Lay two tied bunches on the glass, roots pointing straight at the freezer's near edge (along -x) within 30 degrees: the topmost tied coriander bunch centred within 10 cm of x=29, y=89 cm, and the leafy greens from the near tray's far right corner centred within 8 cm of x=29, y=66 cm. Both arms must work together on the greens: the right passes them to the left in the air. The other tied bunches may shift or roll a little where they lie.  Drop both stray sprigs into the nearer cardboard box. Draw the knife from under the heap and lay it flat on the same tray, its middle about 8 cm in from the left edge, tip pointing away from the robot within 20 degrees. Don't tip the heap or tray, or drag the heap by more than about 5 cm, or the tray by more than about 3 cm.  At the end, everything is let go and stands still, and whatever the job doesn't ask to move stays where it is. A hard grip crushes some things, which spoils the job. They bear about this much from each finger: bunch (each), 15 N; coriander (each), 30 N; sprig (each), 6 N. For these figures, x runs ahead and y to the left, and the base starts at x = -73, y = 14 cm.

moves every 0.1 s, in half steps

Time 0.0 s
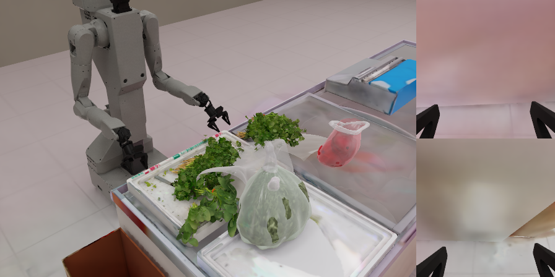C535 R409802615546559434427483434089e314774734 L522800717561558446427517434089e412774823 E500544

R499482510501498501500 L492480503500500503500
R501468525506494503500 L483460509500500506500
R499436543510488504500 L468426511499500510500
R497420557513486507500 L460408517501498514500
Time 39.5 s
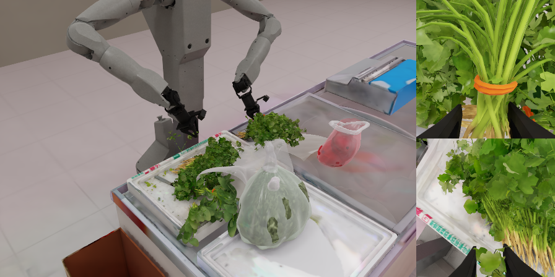C535 R483730593551586506478520405027e366628616 L565756666548581466479473406043e583668773 E500544

R456494450501508501500 L496508496499504499493
R453494447501510501500 L496506496499504501493
R455494451504510498500 L496506496499504501493
R448492445504510498500 L495506493499504499493
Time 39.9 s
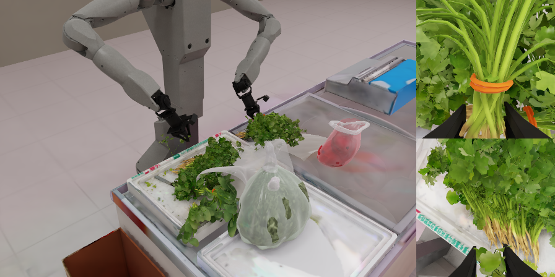C535 R475730584552585506473523406027e362625617 L565757666548581466478473406036e583669774 E500544

R458494454500508500500 L495506493499504499495
R455494451500512500500 L495506493499502501495
R455494451501514499500 L494506495499502501506
R448496445503516497500 L495506493
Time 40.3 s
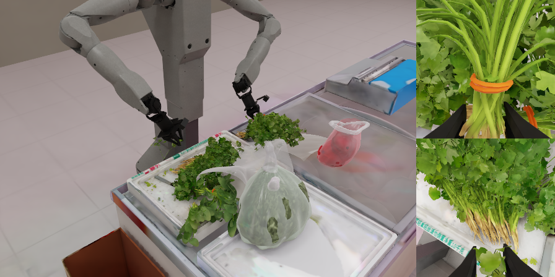C535 R466729576553585503467524409027e359623619 L565757666548581466478473406036e583669774 E500544

R461498460500512500500 L495504493
R454500456499514501500 L495506493
R451500456501516499500 L495506493
R442502445501520499500 L495504493
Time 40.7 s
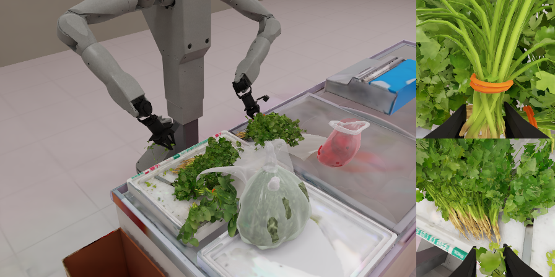C535 R458729567554584498459524412027e356621620 L565757666548581466478473406036e583669774 E500544

R457502461501514501500 L495504493
R455500460499514501500 L495506493
R454500453499518499500 L495506493
R446500443499522499500 L495506493
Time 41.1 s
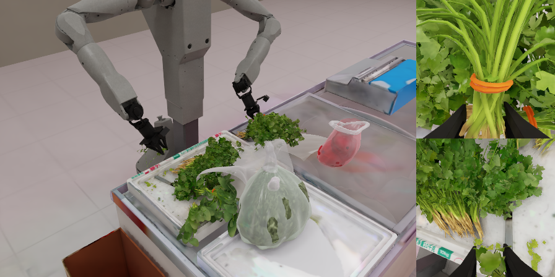C535 R450729559554584492450525417027e355620621 L565757666548581466478473406036e583669774 E500544

R458502460500516500500 L495504493
R459500455497516500500 L498492493499506501500
R458500448499518499500 L503478494500508503500
R450502439499522499500 L505468494500508506500
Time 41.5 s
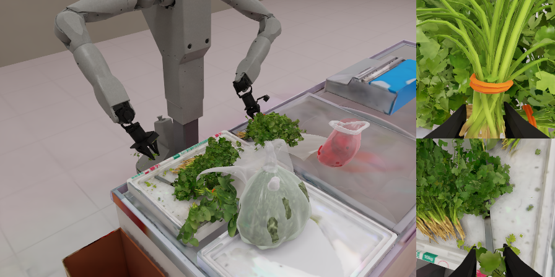C535 R442730550554583485441524423027e354619622 L565756666546582465476474407036e583668774 E500544

R462502455497516500500 L504474496499506504500
R468502458497514500500 L505466497499506504500
R465502449497518497500 L513456501500506503500
R455504433496522499500 L518444500500506506500
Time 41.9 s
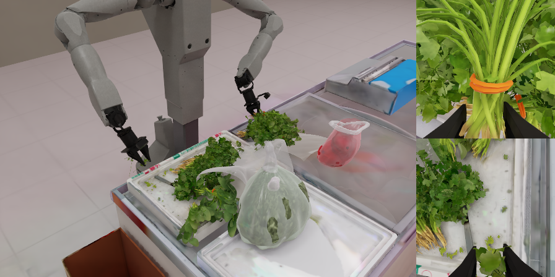C535 R434730540552582477432523430027e354620622 L564750666540584464473474407036e586664776 E500544

R466504456497514500500 L520456496
R474504458497514500500 L520464496499504501500
R473506449496518499500 L511466499
R465508434493520499500 L506460500500506503500
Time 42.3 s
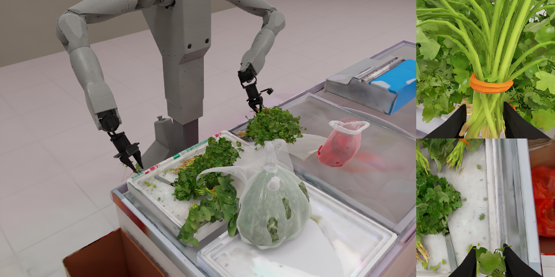C535 R428731530549581469425522437027e356622621 L566744666537586464471474408036e589660778 E500544

R473504455494514500500 L512466495
R476506455496514499500 L514480494
R474508445496518499500 L507492498
R469510429493522499500 L503496500
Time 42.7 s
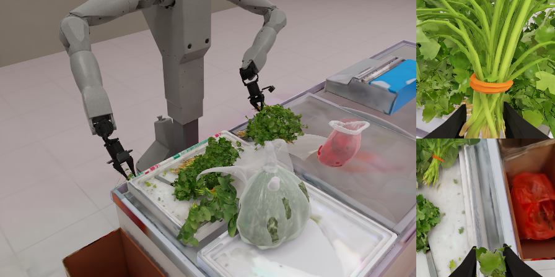C535 R422732519546579460419520445027e359624620 L567741666537585463470473408036e590658779 E500544

R481506456494514500500
R483508456494512500500 L503496500
R480510444494516500500 L503496500
R475512426492522500500
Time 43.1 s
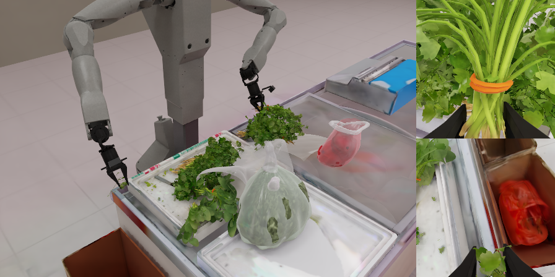C535 R417734508541577452413517454027e363629618 L568741666537585463470473408036e590658779 E500544

R488508454494514500500
R489510455494512500500
R484512446493516499500
R473512428490522499500
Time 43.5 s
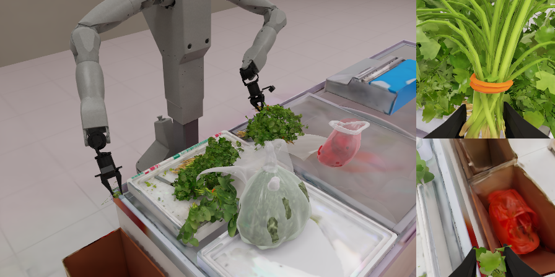C535 R413735497535575443409515462027e370634615 L568741666537585463470473409036e590658779 E500544

R489510455496514499500
R492512461496512499500
R492510458496512499500
R483508453494514500500
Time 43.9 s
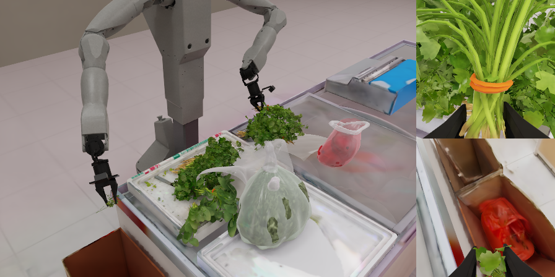C535 R409737488530572438405513470027e378640613 L568741666537585463470473409036e590658779 E500544

R492508464494512500500
R498504469496508499500
R502502483
R501500484499504499500
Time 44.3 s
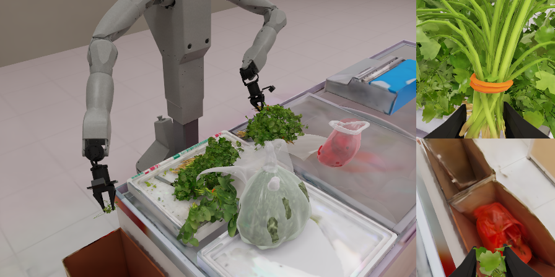C535 R408739484527571435404513474027e386645613 L568741666537585463470473409036e590658779 E500544

R502498483499504499500
R492496479497506500500
R499496480497506500500
R505498483
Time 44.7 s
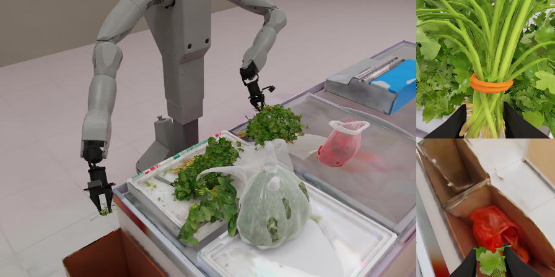C535 R406739480524570433403512477027e391648612 L568741666537585463470473409036e590658779 E500544

R508498485499504499500
R506496487
R504496493499502499529
R503494494499502499529
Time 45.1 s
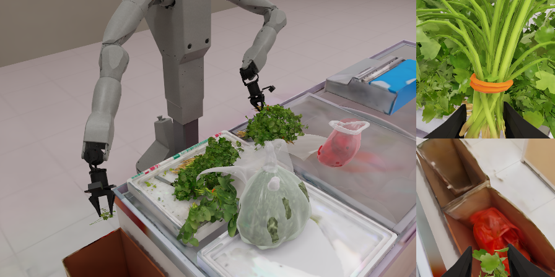C535 R406740479524569432403512479044e397651612 L568741666537585463470473409036e590658779 E500544

R503494497500500500519
R500494497
R500494497
R501494496
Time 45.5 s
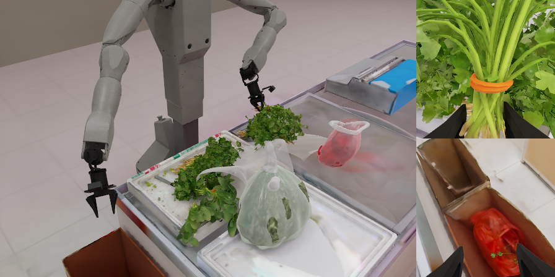C535 R406739478524569431403512479055e397651612 L568741666537585463470473409036e590658779 E500544

R503494497
R503496500
hold
hold
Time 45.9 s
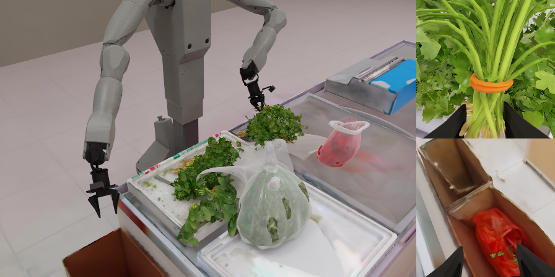C535 R408739478525569432403513478055e397651612 L568741666537585463470473409036e590658779 E500544

R496498499
hold
hold
hold
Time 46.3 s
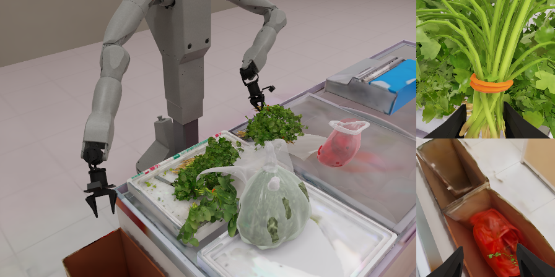C535 R406739478523569431403512479055e398651612 L568741666537585463470473409036e590658779 E500544

R504498501
hold
hold
R497498500
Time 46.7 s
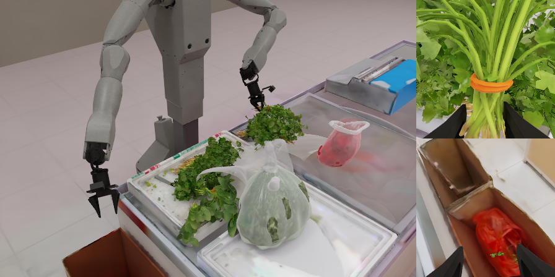C535 R408739478525569432403513478055e396650612 L568741666537585463470473409036e590658779 E500544

R497498500
hold
R501496511501498501500 L506492505500508500500
R504496520501496501500 L507492504500508500500
R506490535501490501500 L519490512499508499500
R501490552503486505500 L525488517498516496500
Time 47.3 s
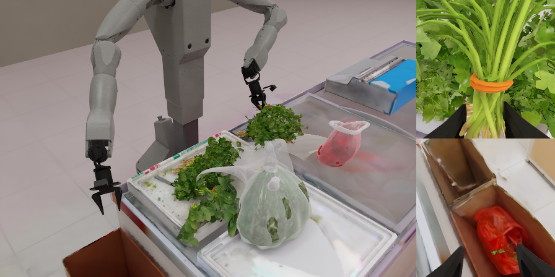C535 R411738483527570434404512474055e387645612 L569740666534585459464472411036e592656782 E500544

R509490570506480505500 L531482525498522496500
R508488569506480505500 L537478528498520496500
R511490572506480505505 L540480530498520496500
R514490574505480507505 L543482530498522496500e505472558
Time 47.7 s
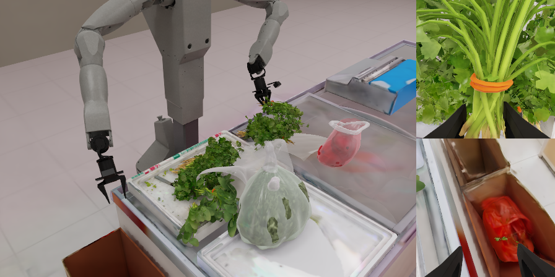C535 R415736496533573440408510461057e372636615 L575736670528583452449471419036e594649790 E500544

R520492577505478507500 L544482534500520497500e500474559
R508494551504488504500 L531492528500510497500
R507494549504488504500 L525504538503506497500
R512490559505484507500 L528500538501508499500
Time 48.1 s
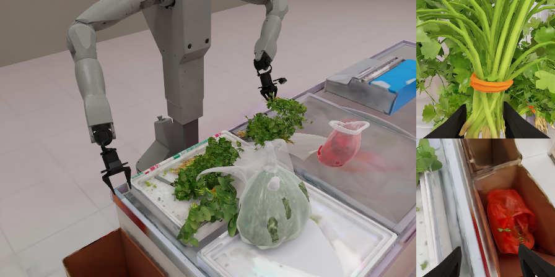C535 R418735507536576446413507452059e364630617 L581734675525582449441471424036e594645799 E500544

R524490578506478505500 L535496542500510500500
R511492548504486504500 L536498535
R512490546504486504500 L542500537e492488539
R519490554503482505500 L538502539e490488542
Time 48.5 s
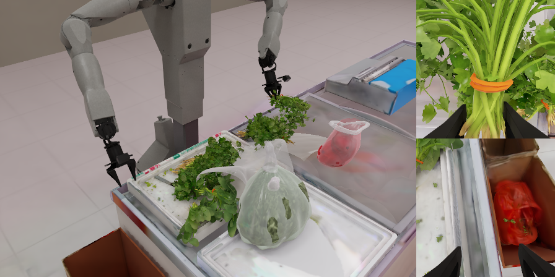C535 R421734518539579453419505442059e359625620 L588732681524582448438471427036e594641806 E500544

R532488575505476507500 L535508548500502500500
R518492549503486505500 L524516548
R519490544502486504506 L532510545
R526490552502480507506 L536506543
